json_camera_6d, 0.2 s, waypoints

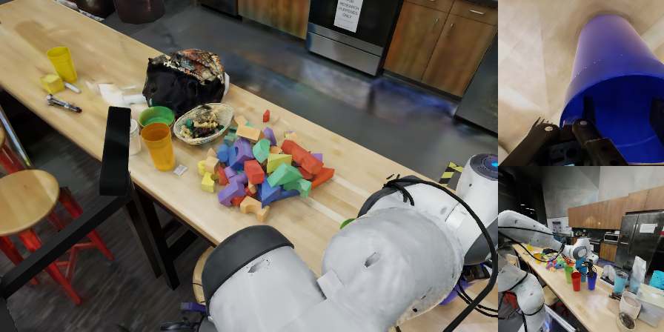R 469 224 798, 24 66 71, -3 -73 69, 46. Camera 871, -1 -68 -73
{"arm": {"position": [0.469, 0.224, 0.798], "rotation": [-0.969, 0.187, 0.160, -0.027, -0.727, 0.686], "gripper": 0.046}}

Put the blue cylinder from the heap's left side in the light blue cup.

{"arm": {"position": [0.469, 0.201, 0.774], "rotation": [-0.970, 0.185, 0.157, -0.027, -0.726, 0.688], "gripper": 0.046}}
